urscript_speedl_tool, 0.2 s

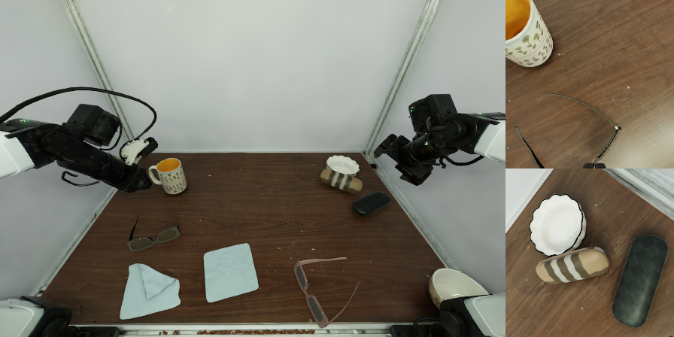R 403 362 458, 10 80 60, 69 38 -62, 87. L -285 373 388, 26 85 45, 89 -3 -46, 0. Camera 580, 0 63 77, 100 0 0

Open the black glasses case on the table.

speedl(in_tool([-0.004, 0.026, 0.092, -0.58, -0.36, 0.22]), a=5) # right
rq_move(22) # right
speedl(in_tool([0.052, 0.082, 0.088, -0.47, -0.03, 0.49]), a=5) # left
rq_move(255) # left
